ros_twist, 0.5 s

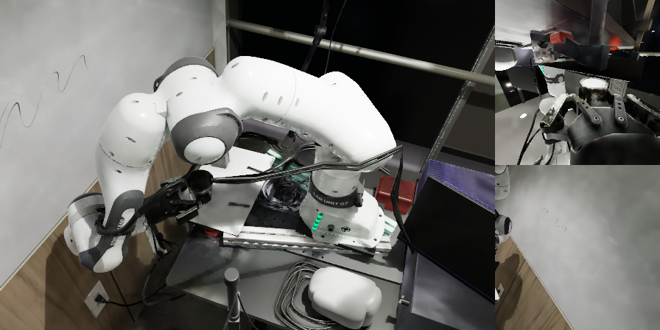R 320 92 115, -66 -75 4, 75 -67 -2, 63. Camera -34 672 947, 25 -63 -74, -93 -37 0

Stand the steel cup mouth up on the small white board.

twist: {linear: {x: -0.001, y: 0.000, z: -0.025}, angular: {x: 0.00, y: 0.00, z: 0.00}}
gripper: {position: 0.023}
